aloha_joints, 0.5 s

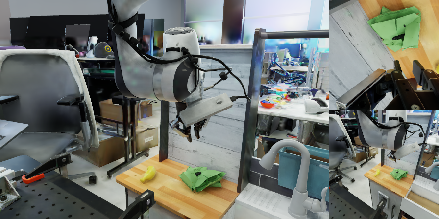R joints -19 49 14 -111 -24 183 -48, 692 -4 189, 42 11 -90, -80 51 -31, 22. Camera 91 -365 460, 76 60 -26, 62 -78 0
[-0.333, 0.852, 0.247, -1.940, -0.420, 3.185, -0.835, 0.26]

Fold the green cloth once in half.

[-0.331, 0.848, 0.245, -1.945, -0.423, 3.186, -0.831, 0.26]
